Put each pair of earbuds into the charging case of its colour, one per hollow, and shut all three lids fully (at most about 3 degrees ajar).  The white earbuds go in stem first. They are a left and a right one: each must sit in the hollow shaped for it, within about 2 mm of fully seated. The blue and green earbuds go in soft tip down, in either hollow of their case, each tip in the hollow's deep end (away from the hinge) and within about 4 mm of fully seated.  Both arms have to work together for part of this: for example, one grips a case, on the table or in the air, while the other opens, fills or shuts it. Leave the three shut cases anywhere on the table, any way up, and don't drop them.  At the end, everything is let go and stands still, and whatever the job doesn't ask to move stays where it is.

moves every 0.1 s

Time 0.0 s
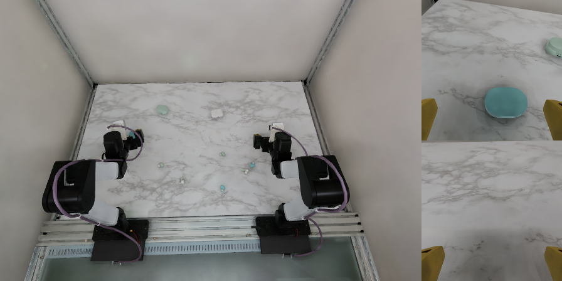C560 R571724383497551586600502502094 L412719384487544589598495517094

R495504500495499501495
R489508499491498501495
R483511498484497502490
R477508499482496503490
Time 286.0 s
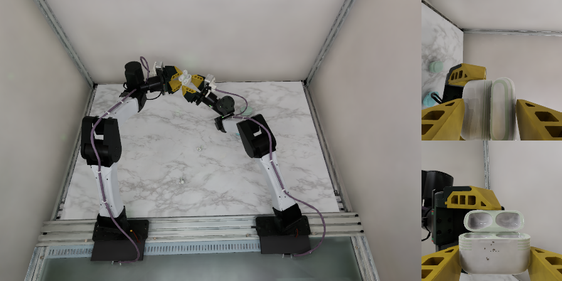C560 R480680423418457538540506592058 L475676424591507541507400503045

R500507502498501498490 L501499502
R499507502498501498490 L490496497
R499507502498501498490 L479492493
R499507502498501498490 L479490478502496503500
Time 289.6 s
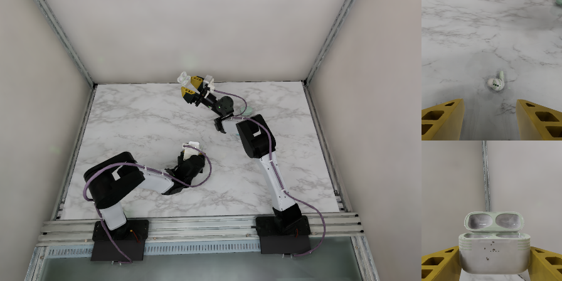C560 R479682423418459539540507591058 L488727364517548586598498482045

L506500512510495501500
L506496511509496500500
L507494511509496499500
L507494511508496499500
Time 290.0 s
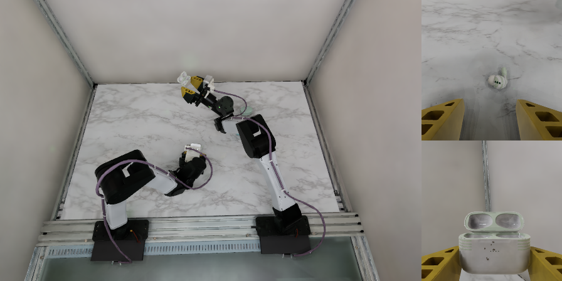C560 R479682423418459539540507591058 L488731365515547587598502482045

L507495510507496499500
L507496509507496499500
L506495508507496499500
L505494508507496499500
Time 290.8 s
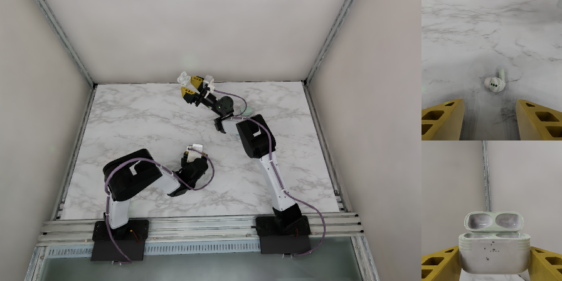C560 R479682423418459539540507591058 L489732366513544589599503484045

L502492505505497498500
L501495503503498499500
L500498502
hold
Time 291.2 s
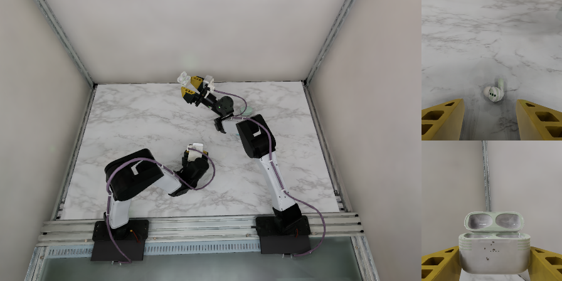C560 R479682423418459539540507591058 L490731367512540591599502486045

hold
hold
hold
L502504504499500500495
L503507508499500500495
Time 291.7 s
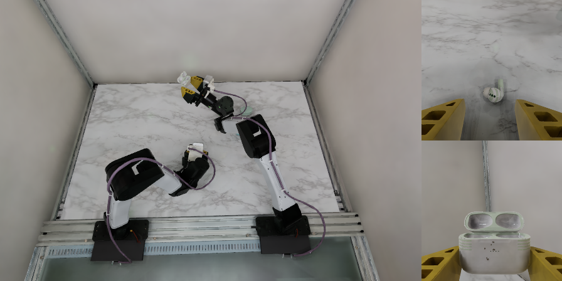C560 R479682423418459539540507591058 L490731367512540591599502486044

L503509511499499500493
L502509510499500500495
L501507511
L500505510
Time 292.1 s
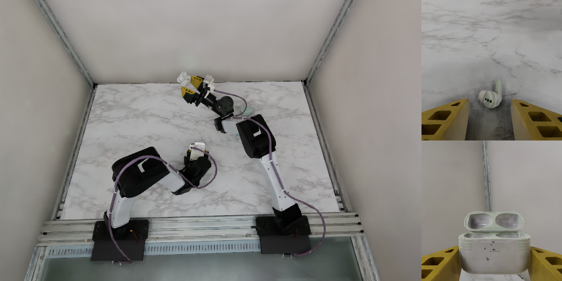C560 R479682423418459539540507591058 L491733370510541591599504487037

L501505509
L502505508
L502507508
L503505507
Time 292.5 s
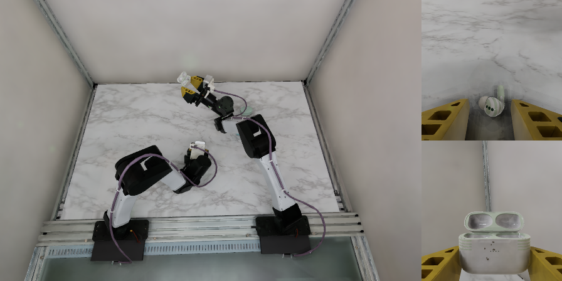C560 R479682423418459539540507591058 L491735372509540591599504488037

L502504505
L503502503
L502502502
L502503502
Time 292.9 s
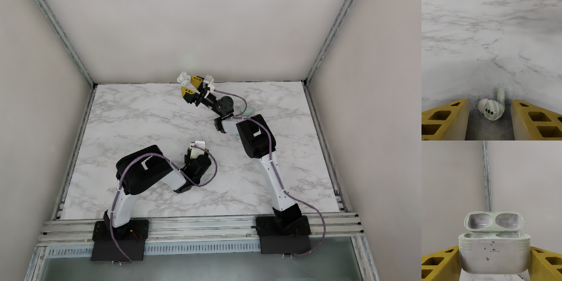C560 R479682423418459539540507591058 L491735373510540591599504488037

L502503502
L501502501
L501502500
L501502500
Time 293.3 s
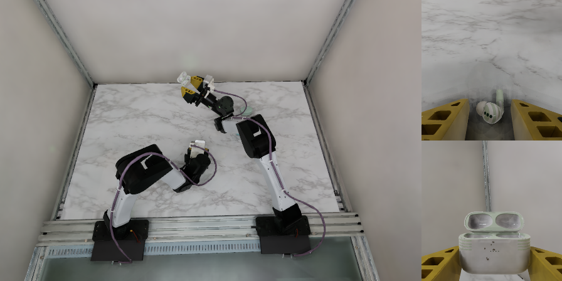C560 R479682423418459539540507591058 L491735373511540591599502487037

hold
hold
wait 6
L500503500
L500503501
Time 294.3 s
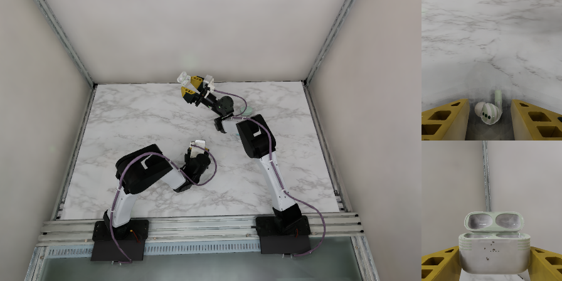C560 R479682423418459539540507591058 L492735373512540591599502486037

L499503501
L498504500
L498504499
L498503499
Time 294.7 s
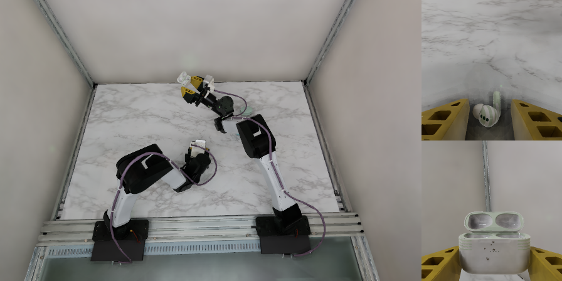C560 R479682423418459539540507591058 L492735374512540591599502486037

L498503499
L498504499
L498503499
L498503499
L497503499
L498503499
L498503499
L498503499
L498503499
L498503499
L498503499
L498502499500499501495
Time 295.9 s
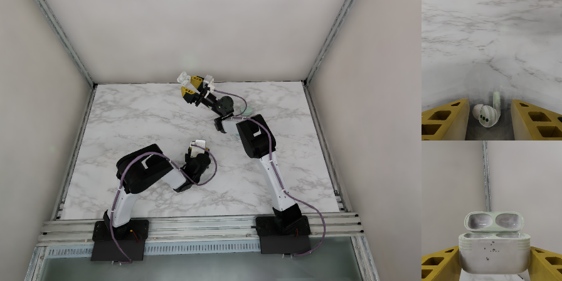C560 R479682423418459539540507591058 L492735374512540591599502486036

L498501499500499501495
L499501499499500501490
L499501499499500501490
L500487500499500502490
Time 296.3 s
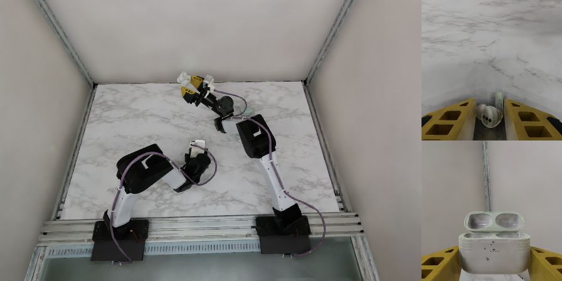C560 R479682423418459539540507591058 L492735374511540591599502487024

L501472501499501502490
L500459505498503508490
L500447510497505512490
L504442514499506510495
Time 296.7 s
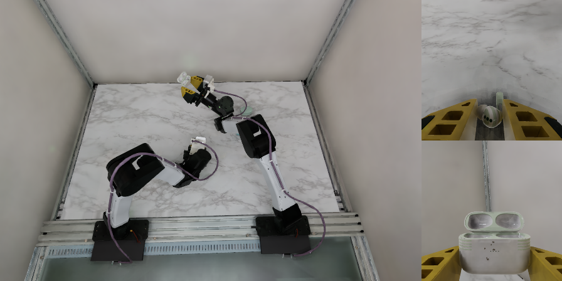C560 R479682423418459539540507591058 L490731375508547588598512485022

L504437516500508513495
L499439513498511517495
L494438512496513521505
L491434510496514521500
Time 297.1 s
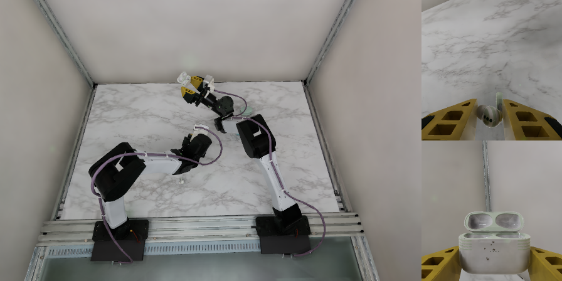C560 R479682423418459539540507591058 L488718380506554584593528476022

L487434506496515521500
L483436501495515521500
L487449498497512515500
L485449495497513514500
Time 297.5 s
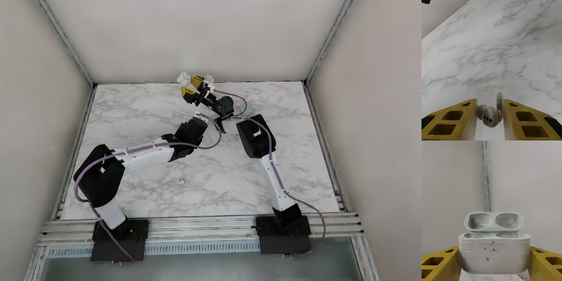C560 R479682423418459539540507591058 L483707382504562578582543463022

L482447493497514514500
L485447495499512511500
L483439495499512510500
L481437493498514511500
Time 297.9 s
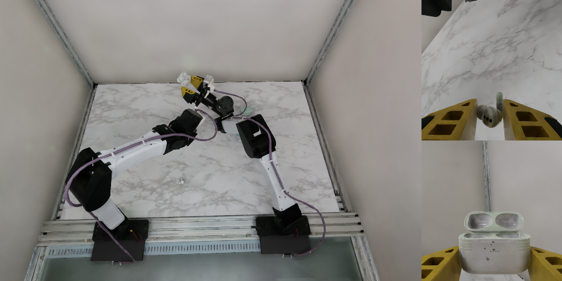C560 R479682423418459539540507591058 L478699381501569572571550450022

L483444493499512509500
R488504494502496499490 L480443491498514510500
R476507488505492497490 L478443489497516512500
R477507488505492497490 L482449491498514508500
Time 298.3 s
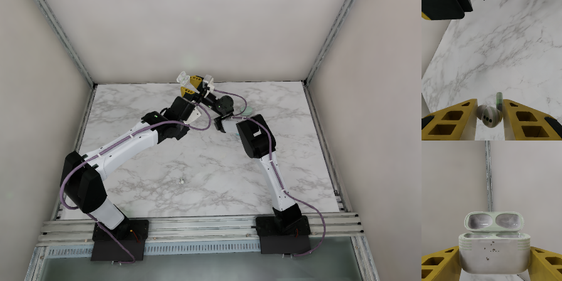C560 R478681422417459537539505592058 L472690380500575567559554440022

R469514484507489496490 L483451492499513507500
R461528480507487495490 L485455491498514507500
R455537478507486494490 L485454493498515508500
R454546475507485493490 L487456499497515507500
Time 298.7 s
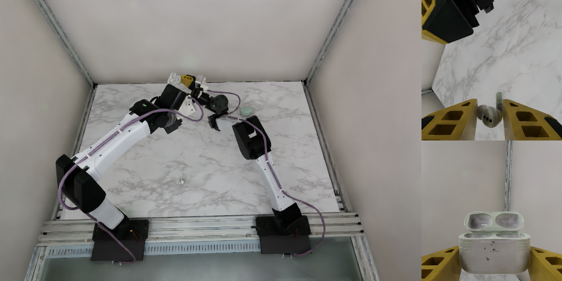C560 R468678416413456521526494596058 L466680379500579561546555430022

R456549472508485492490 L488465502496516508500
R459546472509486492490 L490473504494517509500
R462544470509486493490 L490481503493517509500
R463544468509486494490 L490483503493518509500
